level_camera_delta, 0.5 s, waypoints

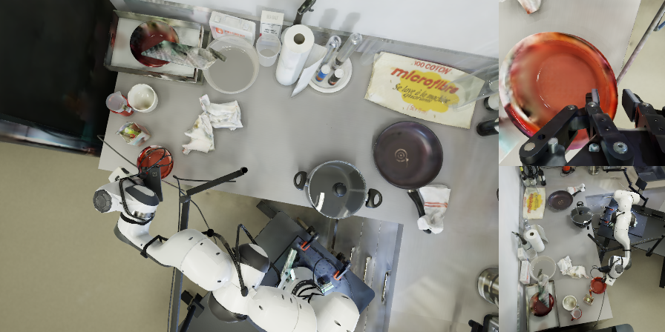R -423 1013 -10, 6 98 19, 2 19 -98, 33. Camera 1090, 0 100 4, 100 0 0

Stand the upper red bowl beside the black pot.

R499499500500499500467
